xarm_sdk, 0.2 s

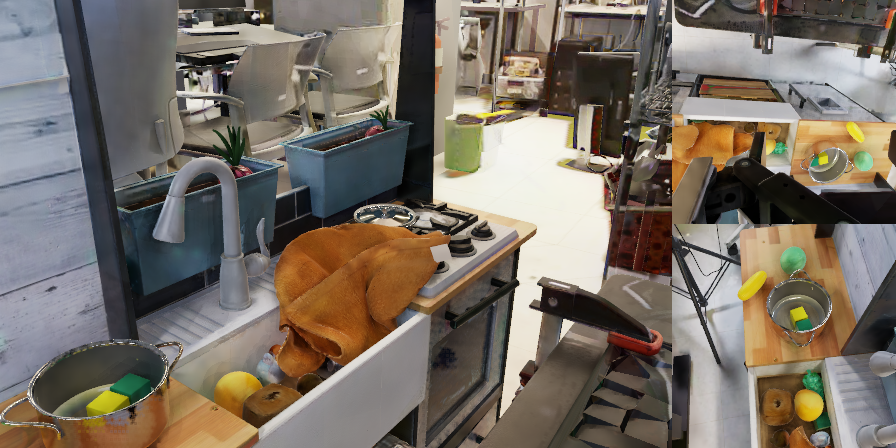R 387 -124 464, 3 24 -97, -15 96 23, 89. Camera 198 387 430, 58 -72 -37, -78 -63 0
arm.set_servo_cartesian([387.4, -124.0, 463.7, 166.8, 3.7, -171.8])
arm.set_gripper_position(847)

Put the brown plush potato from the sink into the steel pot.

arm.set_servo_cartesian([392.0, -122.8, 451.0, 166.8, 3.7, -171.8])
